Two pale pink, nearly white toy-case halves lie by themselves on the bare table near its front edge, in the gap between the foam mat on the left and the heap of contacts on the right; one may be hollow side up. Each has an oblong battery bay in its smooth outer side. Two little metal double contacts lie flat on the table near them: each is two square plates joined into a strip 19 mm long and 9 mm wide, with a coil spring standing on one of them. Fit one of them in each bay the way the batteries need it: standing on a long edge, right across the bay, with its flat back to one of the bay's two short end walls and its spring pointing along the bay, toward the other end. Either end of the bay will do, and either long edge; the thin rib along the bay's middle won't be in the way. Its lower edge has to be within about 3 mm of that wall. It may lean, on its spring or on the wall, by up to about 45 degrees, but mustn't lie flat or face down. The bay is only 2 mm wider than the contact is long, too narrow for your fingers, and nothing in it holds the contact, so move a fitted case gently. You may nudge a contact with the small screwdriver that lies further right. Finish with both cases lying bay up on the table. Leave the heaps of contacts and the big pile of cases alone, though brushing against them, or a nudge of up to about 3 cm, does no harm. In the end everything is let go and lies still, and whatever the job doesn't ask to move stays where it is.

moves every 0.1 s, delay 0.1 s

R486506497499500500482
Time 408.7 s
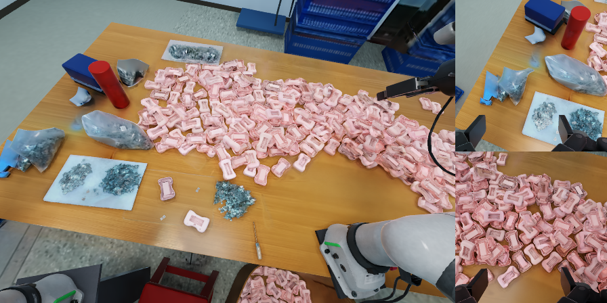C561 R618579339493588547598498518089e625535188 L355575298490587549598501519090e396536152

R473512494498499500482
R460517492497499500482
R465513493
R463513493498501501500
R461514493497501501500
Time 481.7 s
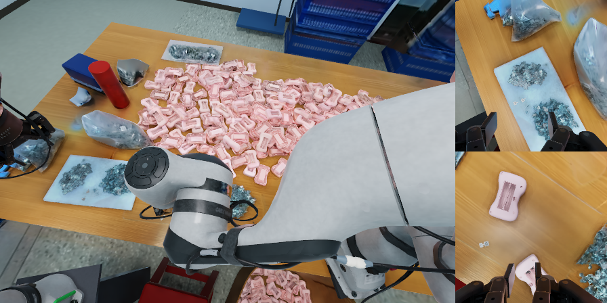C561 R473653279501600505587497549029e573523258 L386609302478597509553504585067e320540207

R460520491497488501500 L494490507505498501500
R466517493497490501500 L496494504503499500500
R471517495497491501500 L499498501
R475516497497492501500
R478514498498492501500 L501502499
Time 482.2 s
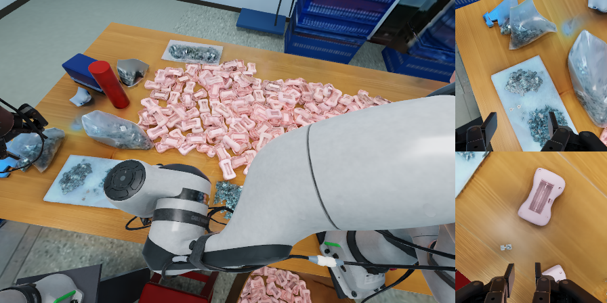C561 R463660275500600503581498558029e564530259 L385606304478597513552501585067e320540206

R480512499498493501500 L501502499
R483509500498494501500 L501503499
R485507501498495501500 L501503499
R487506502498495501500 L501503499
R487505502498496501500 L501503499
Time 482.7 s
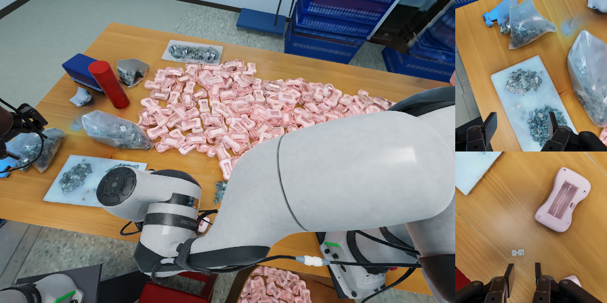C561 R458665272500600502577499563029e560535259 L385606304478597513552500585067e320540205

R488505502498496501500 L501502499
R488505502498496500500 L501502499
R491503503498496500500
R493501504499497500500
R495499505
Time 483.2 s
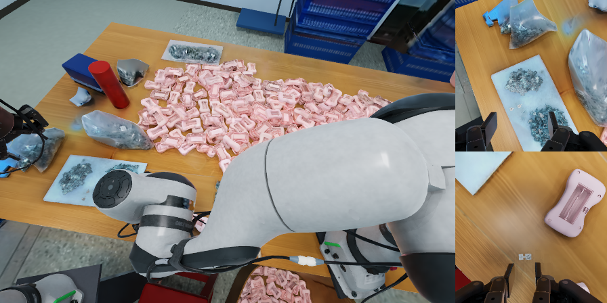C561 R456667271500600501575499566029e558537259 L385607304478597513552501585067e320540205

R496498505
R497498505
R497498505
R497498505
R498499504
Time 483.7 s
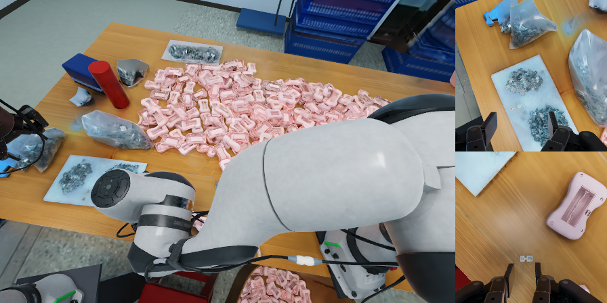C561 R455667272500600501575499567029e557538260 L385607304478597513552501585067e320540205

R499500502
hold
hold
hold
hold
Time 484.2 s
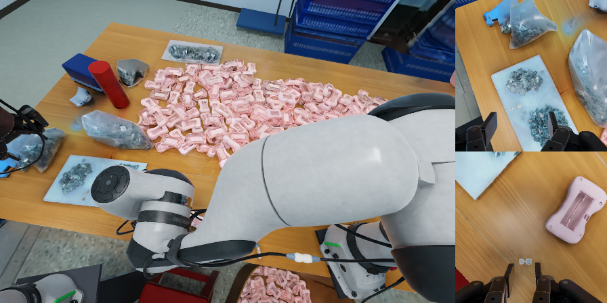C561 R455667273500600500574500567029e557538261 L385607304478597513552501585067e320540205

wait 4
R498505503
R496509506
R495512507
R494512507
R495512505
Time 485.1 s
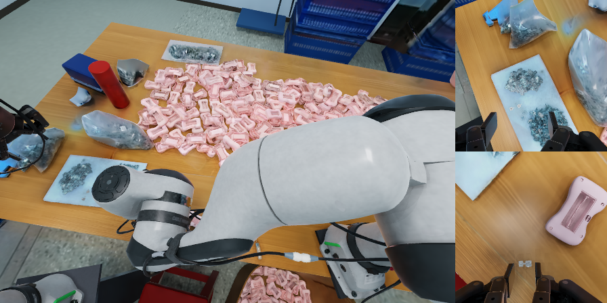C561 R454669274501600500574499567029e556539261 L385607304478597513552501585067e320540206

R496511503
R496509502
R496508502
R496507502
R496506502
